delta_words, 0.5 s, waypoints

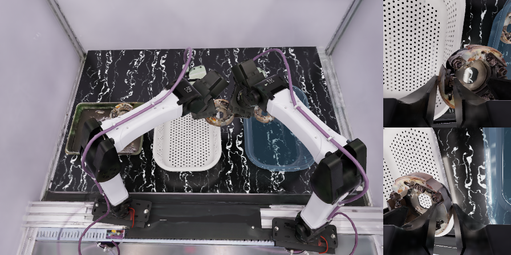R 104 778 478, -18 87 46, 93 31 -21, 24. L 14 776 478, 11 82 57, 97 -21 11, 23. Camera 973, -4 88 48, 100 4 0

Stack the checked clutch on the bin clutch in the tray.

R down 1 cw 1 close 24 L right 2 up 2 away 4 tipaway 1 cw 2 tipright 1 close 23
